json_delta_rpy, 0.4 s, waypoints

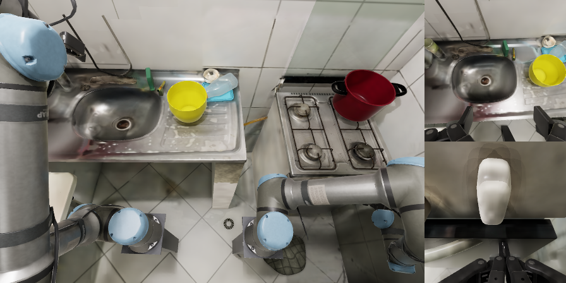R 231 -846 528, 67 2 -74, 3 -100 0, 1. L 353 363 1253, 44 -1 -90, -1 -100 1, 88. Camera -100 -21 1642, 49 0 -87, 3 -100 2

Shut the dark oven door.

{"right": {"position": {"x": -11.3, "y": 0.3, "z": 9.0}, "rotation": {"roll": 0.0, "pitch": -0.2, "yaw": 0.1}, "grip": 0.47}, "left": {"position": {"x": 0.1, "y": 0.0, "z": -0.1}}}
